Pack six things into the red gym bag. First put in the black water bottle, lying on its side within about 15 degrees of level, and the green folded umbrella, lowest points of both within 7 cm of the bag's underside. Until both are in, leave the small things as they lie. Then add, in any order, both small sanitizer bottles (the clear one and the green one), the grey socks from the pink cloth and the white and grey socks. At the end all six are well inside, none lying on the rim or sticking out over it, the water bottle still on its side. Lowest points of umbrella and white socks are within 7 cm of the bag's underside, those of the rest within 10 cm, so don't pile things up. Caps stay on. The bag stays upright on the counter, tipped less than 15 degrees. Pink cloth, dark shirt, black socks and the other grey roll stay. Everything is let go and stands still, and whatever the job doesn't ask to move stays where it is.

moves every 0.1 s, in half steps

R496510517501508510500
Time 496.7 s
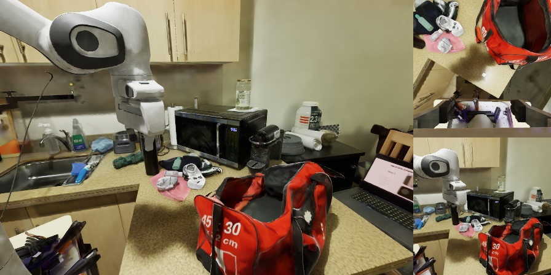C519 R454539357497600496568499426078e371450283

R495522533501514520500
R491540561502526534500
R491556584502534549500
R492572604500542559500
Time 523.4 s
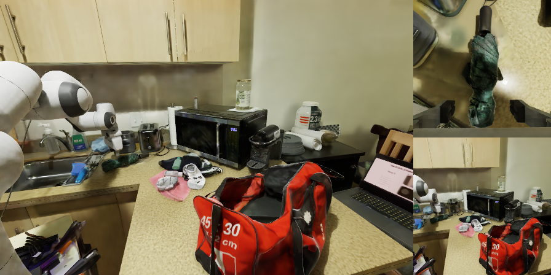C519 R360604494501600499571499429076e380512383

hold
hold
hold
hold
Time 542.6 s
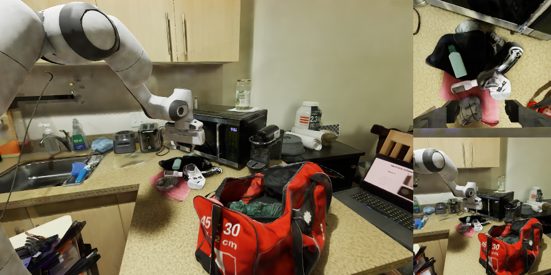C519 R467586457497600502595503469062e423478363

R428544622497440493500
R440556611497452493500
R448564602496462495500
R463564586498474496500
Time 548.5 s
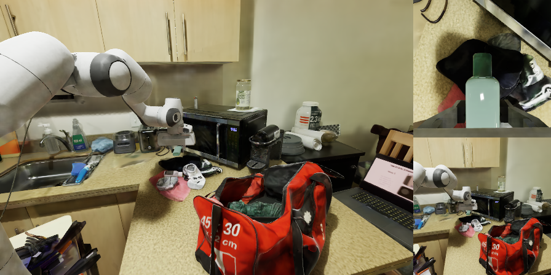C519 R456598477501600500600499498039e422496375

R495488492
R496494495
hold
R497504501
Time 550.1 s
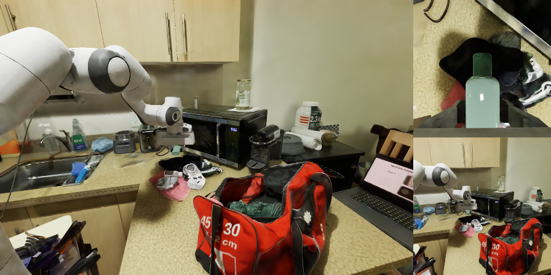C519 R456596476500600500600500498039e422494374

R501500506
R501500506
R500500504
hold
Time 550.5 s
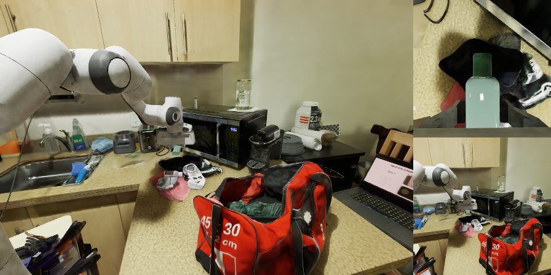C519 R456596476500600500600500498039e422494374

hold
hold
hold
R524492478499490497500
R549482458497478493500
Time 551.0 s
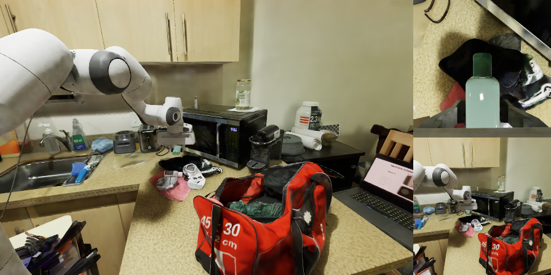C519 R456597476500600500600500499039e422494374

R584470426495464490500
R610458400495454485500
R627446375494446480500
R631438361494442477500
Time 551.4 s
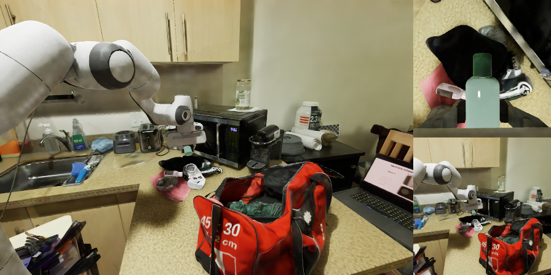C519 R471594468503600500598497520039e427491370

R627436351492438476500
R623436351492438476500
R621440350491438477500
R620446351493438478500
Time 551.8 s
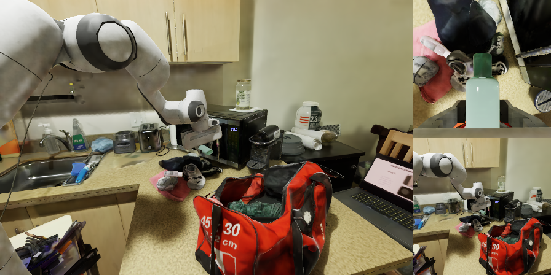C519 R494586450513599500586489549039e434481360

R620452351493440478500
R619456353493440478500
R618462355493444478500
R616466358494444480500
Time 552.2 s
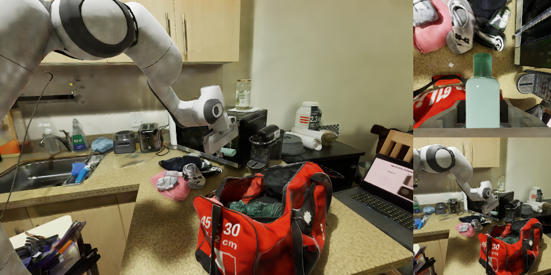C519 R517581431522598502566483573039e440475349

R614472362493446481500
R611476365495448482500
R610488371494452484500
R609496375495454485500
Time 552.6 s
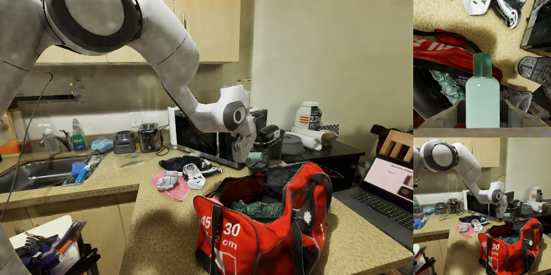C519 R541577408529595507541481589039e448475338

R593538405497460486500
R579580434498466489500
R549618479498476492500
R526638515499484494500
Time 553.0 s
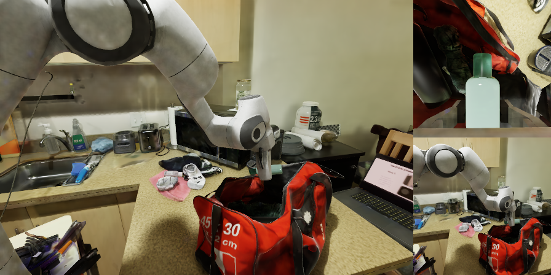C519 R553587395531595510528481594039e456481333

R511640538499490494500
R506632542500492493500
R508606536498496492500
R510586528498498492500
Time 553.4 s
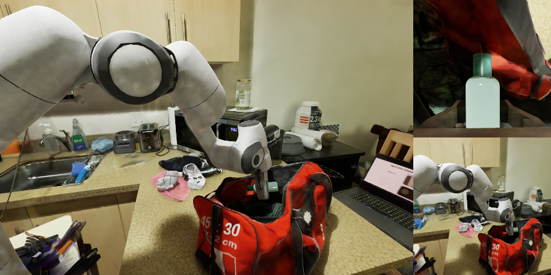C519 R553607399529595512524481595039e462495337

R512562522498500492500
R511546519498500492500
R510526514499500490500
R508512510499500490500
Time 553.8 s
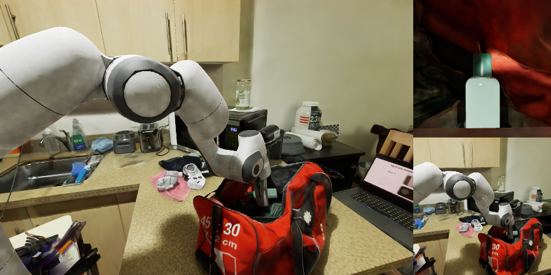C519 R554615401529595512524481595039e464502339

R506502506498502492500
R502498504498502492500
R502496504498502492500
R500498504499500494500
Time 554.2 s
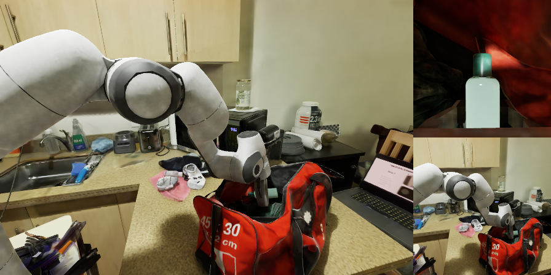C519 R555615402532594511523480595039e464503340

R497500501499500497514
R498500499500500500513
R498500496500502500509
R499500494
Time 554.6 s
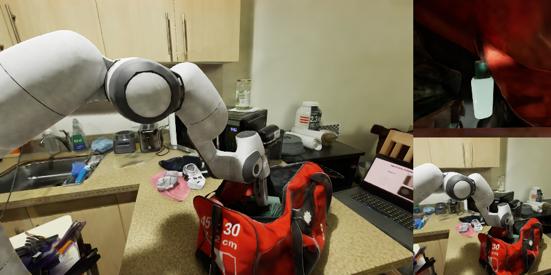C519 R555615402533594511523480595052e463503341

hold
hold
R496500500
R496500500
R496500500
R496500500
R496500500
R496500500
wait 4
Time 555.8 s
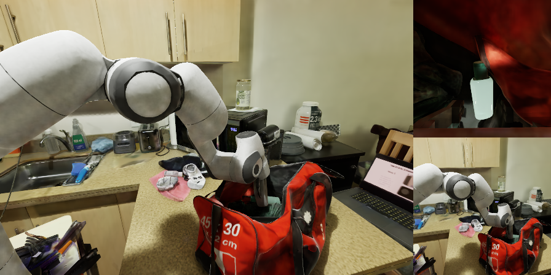C519 R554615402533594511524481595051e463503341

R491468496
R481438492
R477396488
R476364482
R476336482499502502500
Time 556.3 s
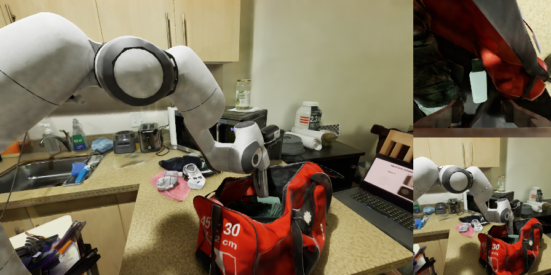C519 R554606402535593512523479595051e461496339

R471322481
R437344509500510512500
R402374537501518517500
R364432569501528524500
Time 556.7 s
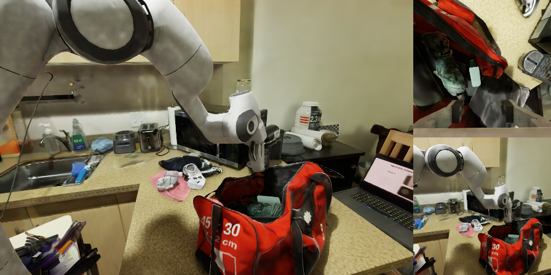C519 R548579405534593510529479593051e452478336

R343478591501536527500
R335510603500542529500
R338526607500544529500
R345530602499546531509
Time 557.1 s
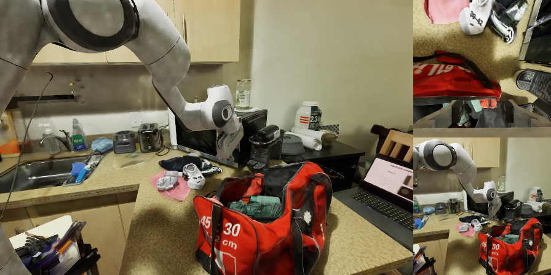C519 R523580422524597505550483585053e443473342

R353528598499548531509
R360530598502548530515
R364534603502548530509
R372546605501544527514
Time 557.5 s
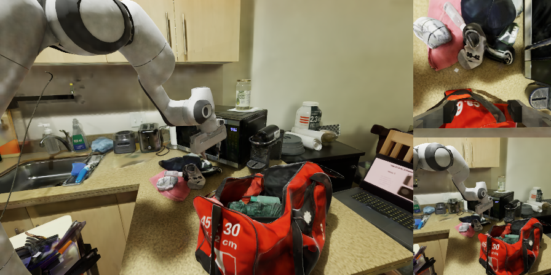C519 R499584436513599501571490570071e437474350

R379558605501540527509
R394572601502532523506
R406582594501524520500
R428582577501516517500
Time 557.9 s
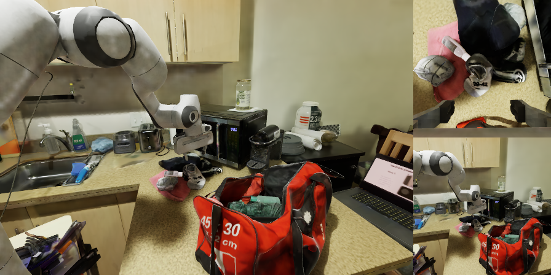C519 R481593448505600500581496558077e434479358

R446576565502512516500
R471552548502508511500
R490530537503504509500
R501512527505502508500
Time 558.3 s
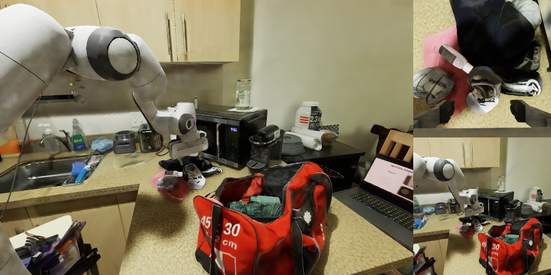C519 R476600452503600498583498555077e434485362

R504502524505502508500
R503502521505502508500
R501502520505502508500
R501506517503500507500
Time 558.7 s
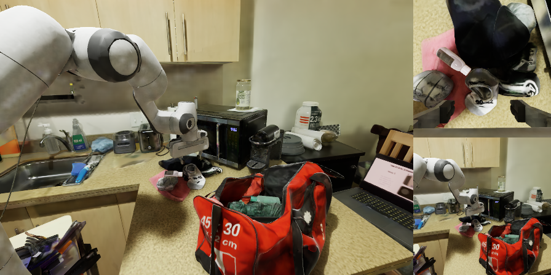C519 R476600454502600500584498554077e434486363

R500506512
R498506506
hold
hold
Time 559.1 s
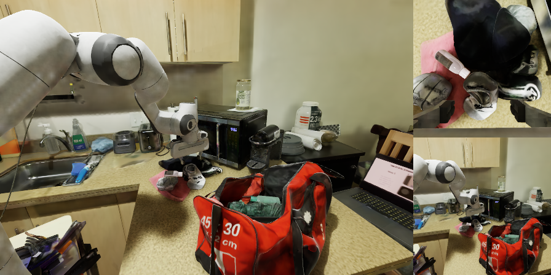C519 R476601455500600501584499554077e435488363

R500496496
R500496496
R499496497
R498496496
R497496498
R497496498
R499496497
R499498497
R499498497
R499498497
R499498497
R499498497
R499498497
R499498497
R504516493498506499500
R508536488498510499500
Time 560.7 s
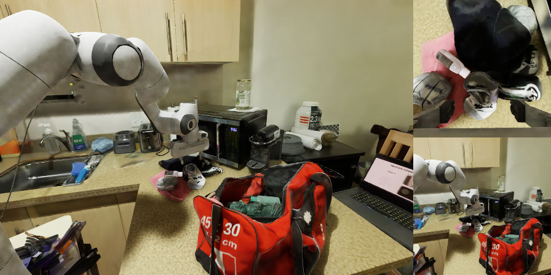C519 R476601455500600500584500555077e435488363

R509556489500512500500
R509574489500512500500
R508584498501510498500
R507584504504508498500
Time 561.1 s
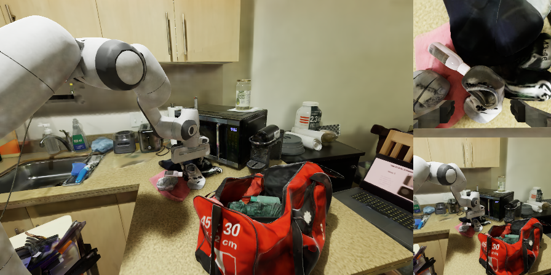C519 R477608452498600498585502552077e436491364

R508578510504506498500
R509570515505506496500
R512550518503506495500
R511536519503506495500
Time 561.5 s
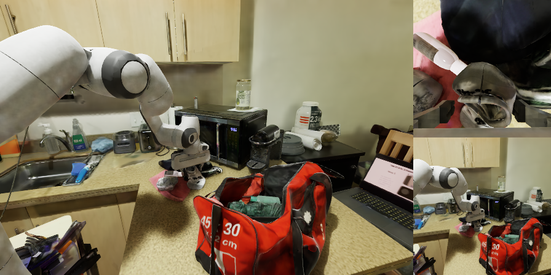C519 R476615451498600499586503552077e438495366

R510526518503504495500
R508520517503504495500
R508520517503504495500
R509520515503504495500
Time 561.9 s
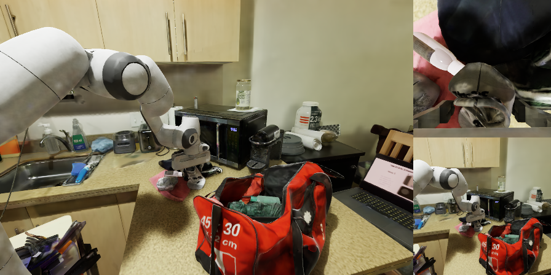C519 R477616452498600499586502551077e438496366

R507520514503504495500
R505516510
R503510507
hold
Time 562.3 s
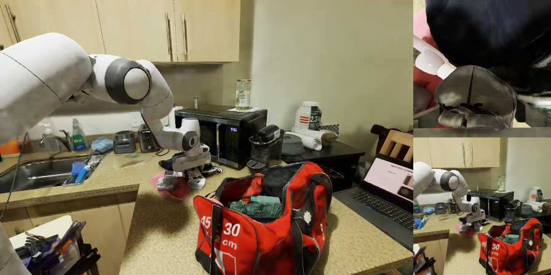C519 R477619454499600501587500549077e438499367

R503498499498498499495
R502496497498498499495
R502496497498498499495
R500498496498498499495
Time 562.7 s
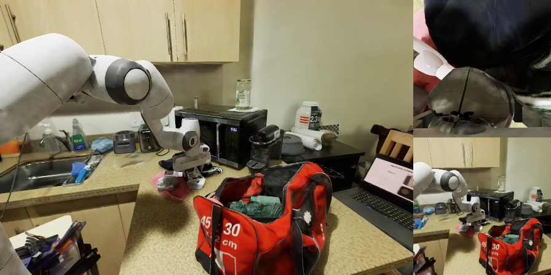C519 R478619454500600501587500550068e438499367

R500498496498498499495
R500498496498500499495
R499498494499500502495
R498498496499500502495
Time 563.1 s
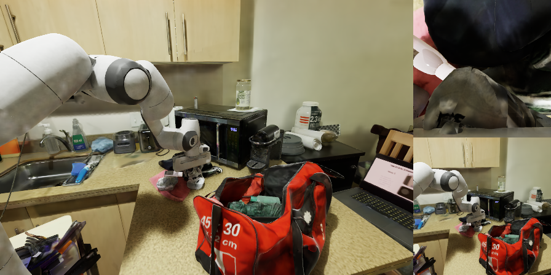C519 R478619454500600501587499550060e438499367

R498498496499500502495
R498498496499500502495
R498498496499500502495
R498498496499500502495
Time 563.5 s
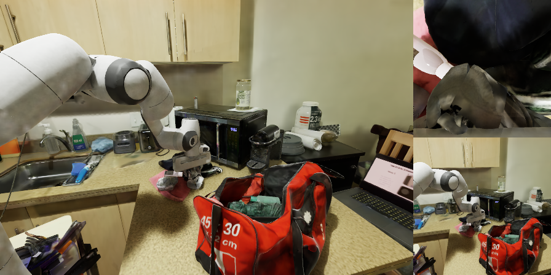C519 R478619454500600500587500550056e438499367

R499498497500500500495
R499496497500500500495
R498496499500500500495
R498496499500500500495
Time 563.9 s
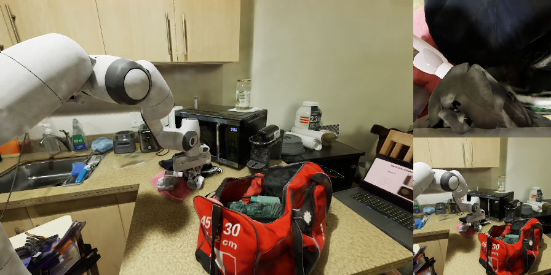C519 R478619454500600500587500550054e438499367

R502468494500500500508
R505442492
R509406487
R510378480
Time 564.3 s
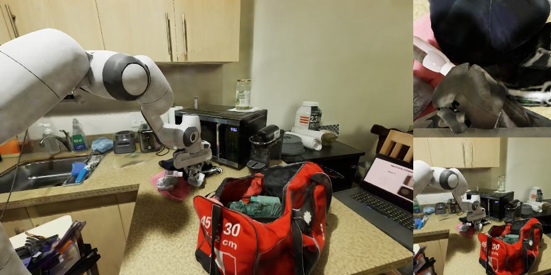C519 R480612454501600500587499550054e437495366

R505376477
R499386476
R493426478501498503495
R488462482502498504495
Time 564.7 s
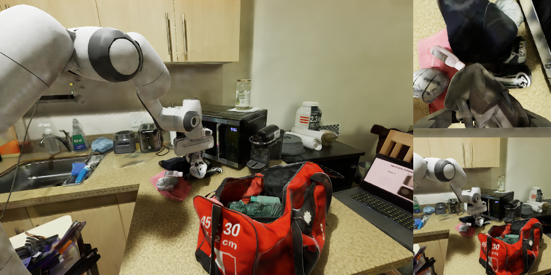C519 R482597452502600500587498549051e436485361

R484490487501498506495
R487502491501498506495
R489502495502498504495
R491500499504498505508
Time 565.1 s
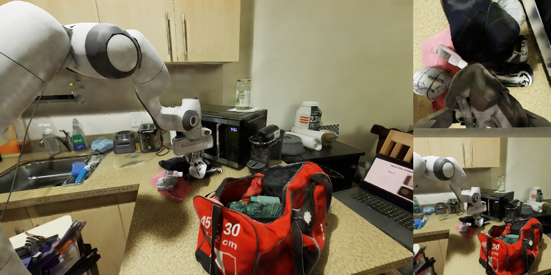C519 R481597451501600499587499549049e435484361

R493498500
R496496500
R497496501
R499496502
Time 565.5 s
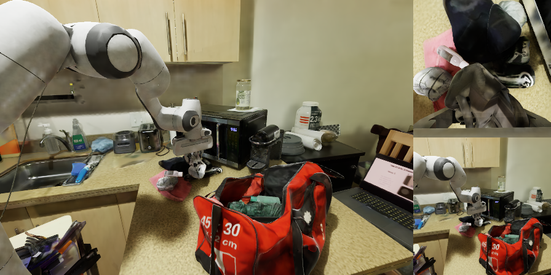C519 R480596451500600500587500550050e436484360

R497496501
hold
hold
hold
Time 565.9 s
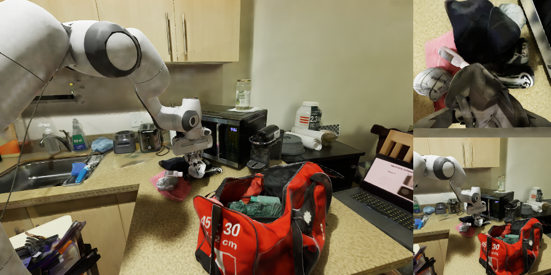C519 R480596451500600501587500550050e436483360

hold
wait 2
R519480489500492500500
R538460475501484498500
R564432453501476498500
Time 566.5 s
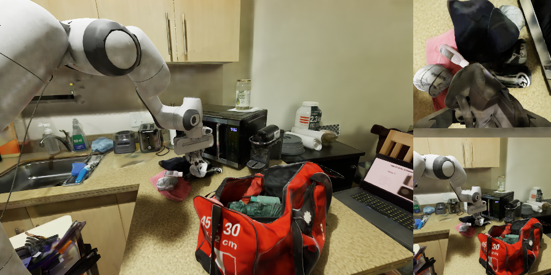C519 R482595450500600501585499553050e436482359

R580410435501470498500
R593392420498466499500
R597384413498462499500
R600386408498460499500
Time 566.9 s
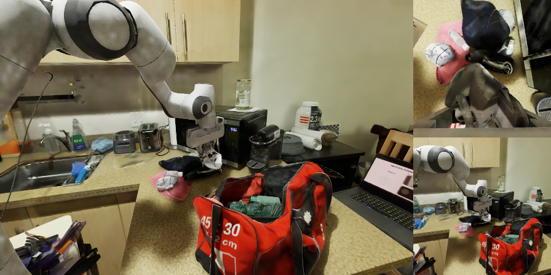C519 R499578439502600504573496569050e439474349

R603394407498458499500
R607410405499456502500
R613424404499456502500
R621442402499458502500
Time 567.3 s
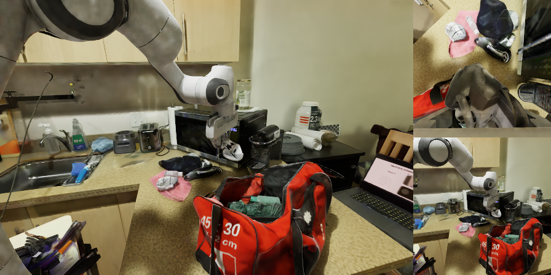C519 R516564423502600505554495584050e441468338

R629452405500458500500
R636468407502460501500
R640482409502460501500
R640512417501464503500
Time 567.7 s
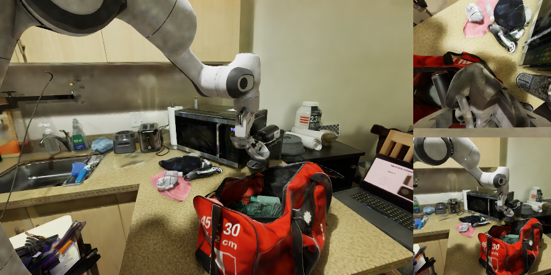C519 R535557406503600506534493594050e446469331

R639542426501466503500
R615586455502476504500
R592618479501484503500
R564636504501492503500
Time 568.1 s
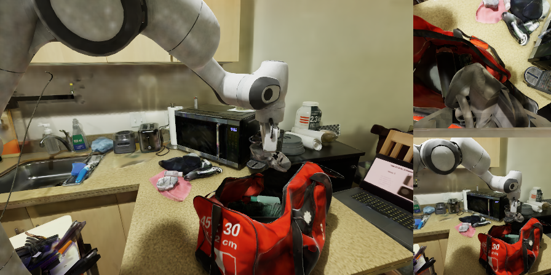C519 R549566396501600507522493597050e455477329

R549640520
R538636522498496499500
R534630522495496497500
R522616517494490494500
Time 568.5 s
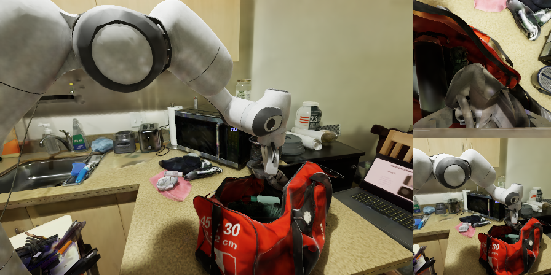C519 R551586398498600509521491597050e461487331

R516606513494486494500
R505592508494480494500
R498580503494478494500
R491572503493476493500
